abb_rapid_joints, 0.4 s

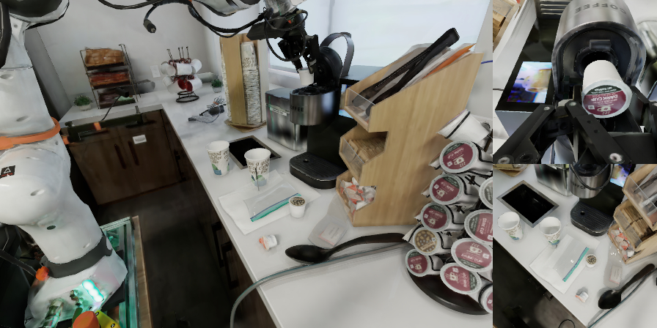R joints 6 6 1 -97 -3 128 0, 698 66 359, 42 1 -91, -11 99 -4, 50. Camera 225 -552 477, 33 81 -49, 90 -42 -9
MoveAbsJ [5.6,5.7,0.7,-96.7,-3.1,127.6,0.3], vmax, fine, tool0;
g_MoveTo 49.9;

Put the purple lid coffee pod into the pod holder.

MoveAbsJ [5.5,6.2,0.6,-96.9,-3.5,128.7,1.1], vmax, fine, tool0;
g_MoveTo 34.6;
